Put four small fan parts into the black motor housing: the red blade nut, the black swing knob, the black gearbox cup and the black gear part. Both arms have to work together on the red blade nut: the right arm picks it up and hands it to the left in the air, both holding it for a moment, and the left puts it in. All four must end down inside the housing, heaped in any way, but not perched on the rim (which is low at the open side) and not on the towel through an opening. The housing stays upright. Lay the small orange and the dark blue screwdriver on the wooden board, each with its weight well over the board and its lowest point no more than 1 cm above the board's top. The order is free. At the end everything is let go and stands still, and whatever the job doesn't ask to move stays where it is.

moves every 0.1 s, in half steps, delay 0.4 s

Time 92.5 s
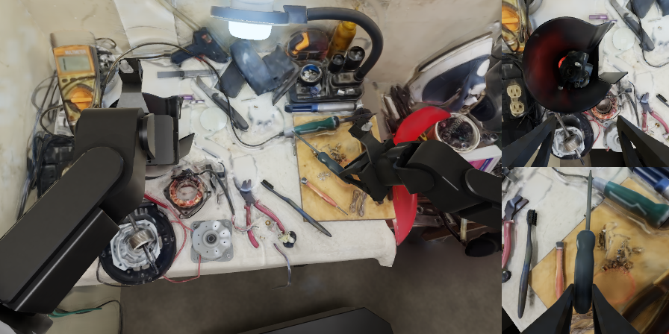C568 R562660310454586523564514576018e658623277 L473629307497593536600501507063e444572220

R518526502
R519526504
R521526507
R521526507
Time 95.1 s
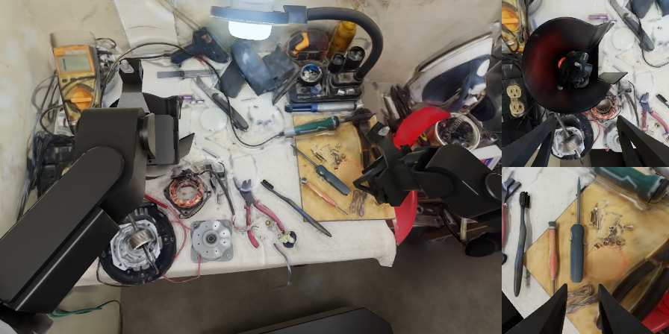C568 R571655306456587522566515574046e665620273 L473629308497593536600501507063e444572220

R497466487507496504500
R495488493
R497490493
R495490493
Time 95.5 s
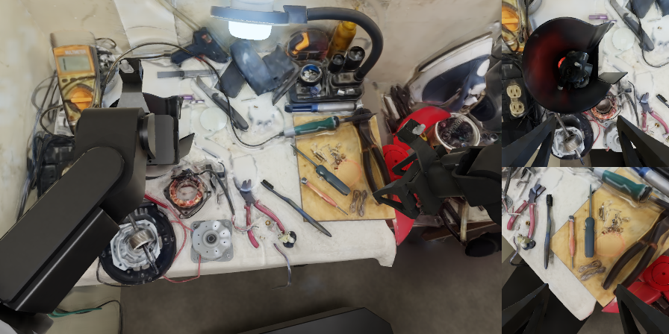C568 R574640298455586523565514575069e669614271 L473629308497593536600501507063e444572220

R497490493
R497492495
R498494498
R498496498
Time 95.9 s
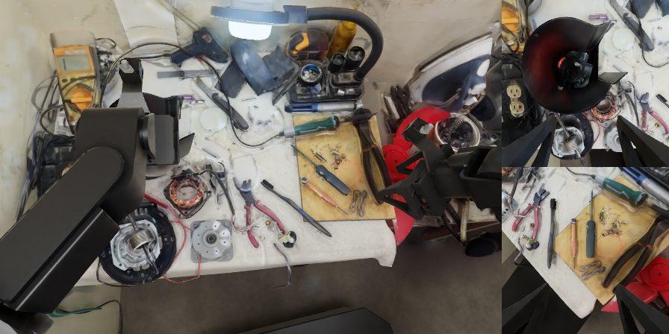C568 R574640298455586523565514575069e670613270 L473629308497593536600501507063e444572220

hold
hold
hold
hold
R479506520504502501460
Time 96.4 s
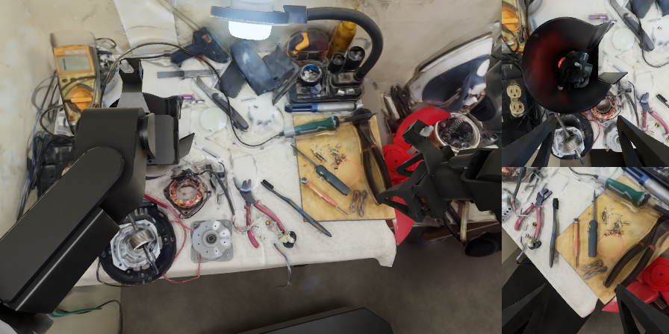C568 R574639297454586522564514575069e670613270 L473629308497593536600501507063e444572220

R461518536506504499460
R446526549504504499460
R436534547500502498466e437496543
R444532549503504497481e443492536
R448530550503504495500
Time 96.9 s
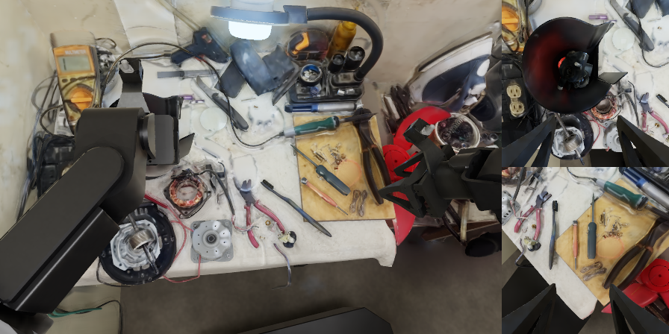C568 R572639301454585527566512574034e667613272 L473629308497593536600501507063e444572220

R444532549504504499500
R444532549504504499500
R447536545503504497500
R444538549503504497500
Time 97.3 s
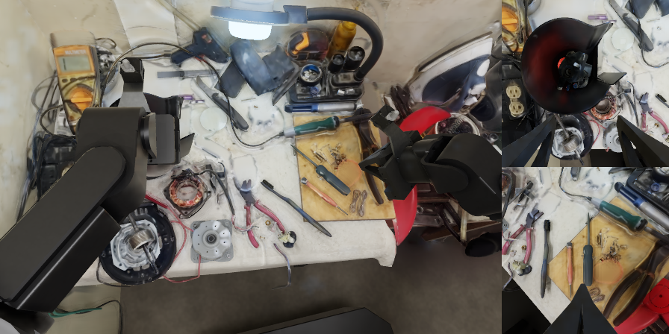C568 R562644309456584530567510573000e657613278 L473629308497593536600501506063e444572221

R445538545501504496500
R446538547503504497500
R444540549503504497500
R447544545501506496500
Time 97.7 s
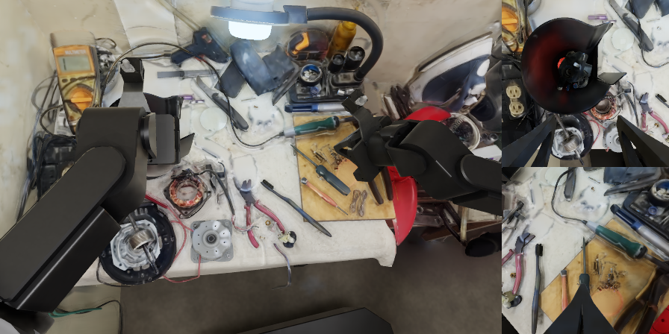C568 R552647319456583535569506572000e647614283 L473629308497593536600501506063e444572221

R445544543503504497500
R443548542501504496500
R446550539499504496500
R447548533
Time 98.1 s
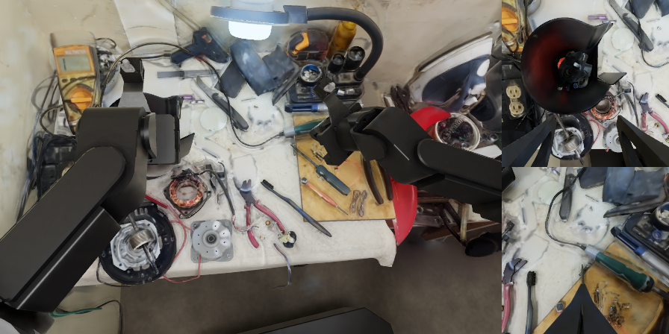C568 R542651328457581540572503570000e635615287 L473629308497593536600501506063e444572221

R455546529499504496500e439528505
R459542526e444528502
R470538507
R477526509
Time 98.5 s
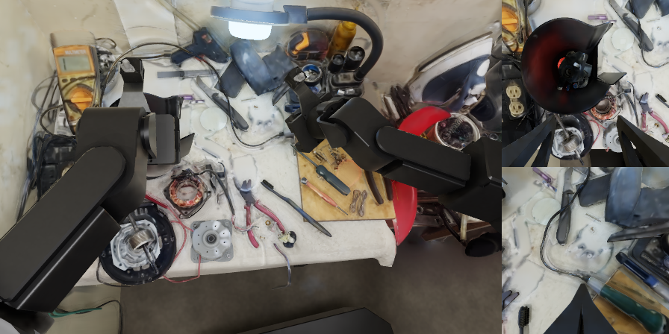C568 R531656336458581542572502569000e624617289 L473629308497593536600501506063e444572221

R477520511
R472522508
R473522502
R479522503
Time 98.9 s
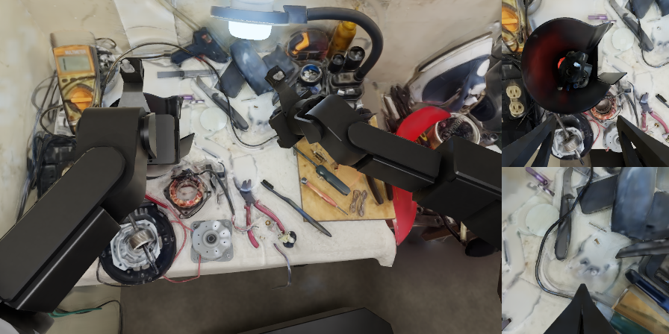C568 R526661340460581543573500568000e616620290 L473629308497593536600501507063e444572221

R481522504
R479522501
R478524499
R482522498
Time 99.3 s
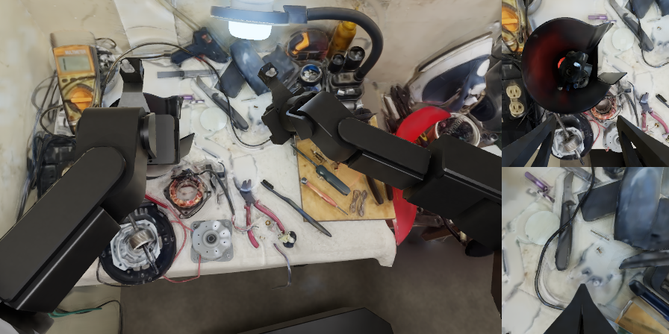C568 R523662342460581543573500568000e613620290 L473629308497593536600501507063e444572221

R488520497
R491518496
R491518494
R489518493
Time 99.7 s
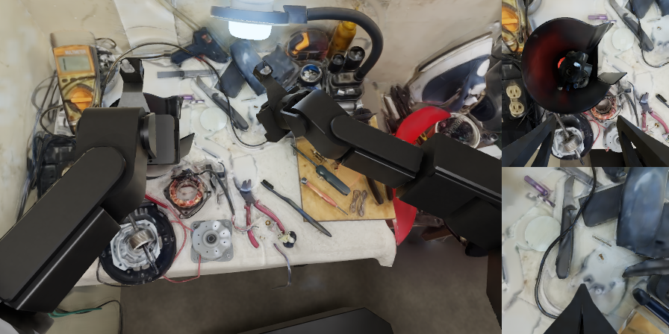C568 R521663343460581543573501568000e610620290 L473629308497593536600501507063e444572221

R490516491
R492514492
R497506497
hold
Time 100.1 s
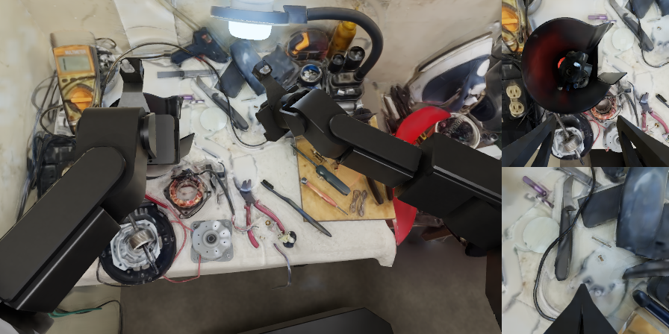C568 R520663343460581543574501568000e609620290 L473629308497593536600501507063e444572221

hold
hold
hold
R487512513
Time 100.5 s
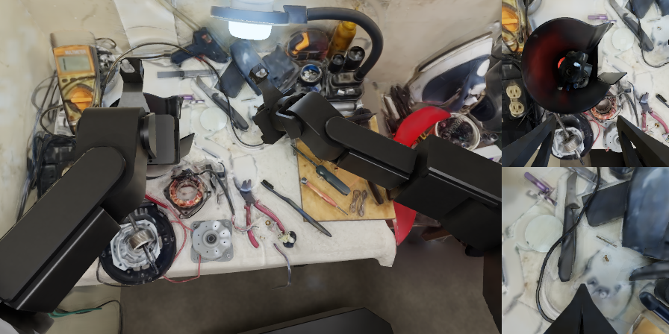C568 R519665343460581542573501568000e608621290 L473629308497593536600501507063e444572221

R473522527502500500500
R467532536
R473536539
R481532539498502498500
R488526534
R493518531
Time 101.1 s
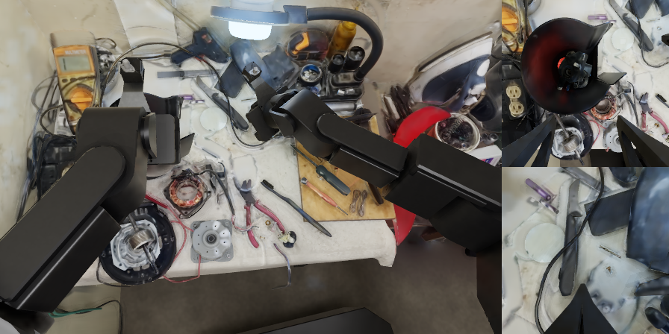C568 R514667346458580543572501569000e602621289 L473629308497593536600501506063e444572221

R489512528
R490508526
R490506524
R500500500
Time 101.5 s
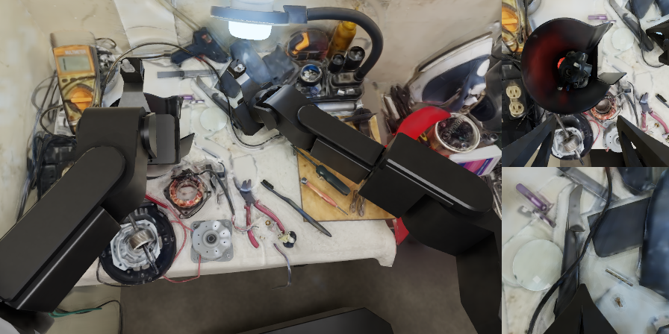C568 R509673352459581542572500570000e592622287 L473629308497593536600501506063e444572221

R500500500500500500500
R485500484501484504500
R507504506
R513502507
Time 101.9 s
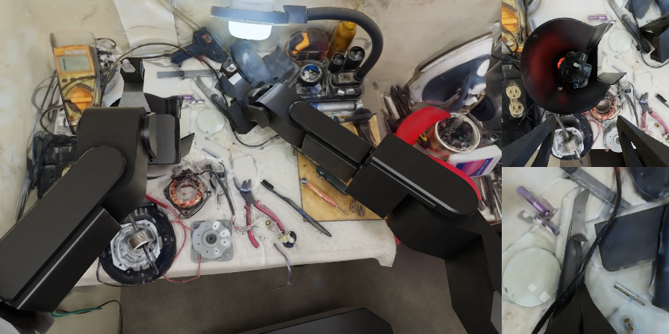C568 R506674354460581543574500567000e587621286 L473629308497593536600501506063e444572221

R509502504
R509502504
R505500503
R496498501
